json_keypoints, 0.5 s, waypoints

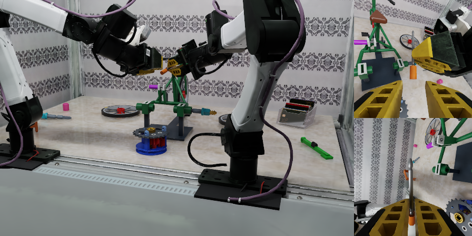R 230 -53 233, 32 88 -34, 12 -40 -91, 4. L 175 -22 237, 79 -46 -40, -33 -87 36, 27. Camera -865 -412 398, 92 29 -27, 30 -95 1
{"right": {"points": [191.7, -159.2, 274.2, 228.2, -48.3, 244.1, 231.2, -57.8, 222.2]}, "left": {"points": [80.8, 33.4, 285.7, 167.8, -42.6, 245.6, 183.1, -1.8, 228.7]}}

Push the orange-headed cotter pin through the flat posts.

{"right": {"points": [191.6, -159.2, 274.1, 228.4, -49.1, 242.1, 230.9, -57.0, 223.9]}, "left": {"points": [101.4, 20.4, 275.0, 189.4, -54.1, 234.4, 204.5, -12.8, 218.2]}}
